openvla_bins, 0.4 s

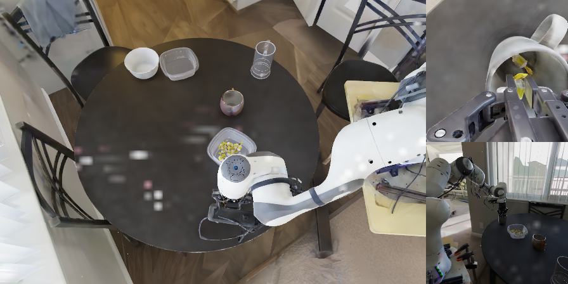R 64 207 967, 3 43 90, -99 -13 9, 16. Camera 1053, -1 -46 -89

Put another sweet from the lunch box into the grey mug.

128 130 133 128 128 128 1
